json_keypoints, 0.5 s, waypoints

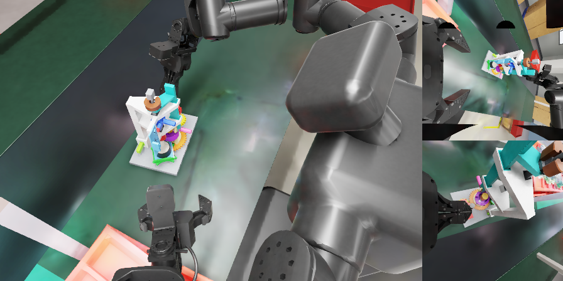R 532 -167 115, 7 46 -88, 99 -14 0, 0. L 297 137 191, 40 -58 -71, -82 -57 0, 108. Camera 101 321 886, 25 -46 -85, -88 -47 0
{"right": {"points": [524.4, -222.0, 221.5, 522.5, -165.2, 115.3, 542.3, -168.0, 115.4]}, "left": {"points": [248.3, 206.1, 276.0, 244.3, 100.4, 190.6, 349.0, 173.5, 190.7]}}

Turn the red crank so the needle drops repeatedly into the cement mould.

{"right": {"points": [504.9, -183.5, 222.5, 502.2, -126.1, 116.7, 522.1, -128.6, 116.7]}, "left": {"points": [248.4, 206.2, 276.0, 244.4, 100.5, 190.7, 349.2, 173.6, 190.7]}}
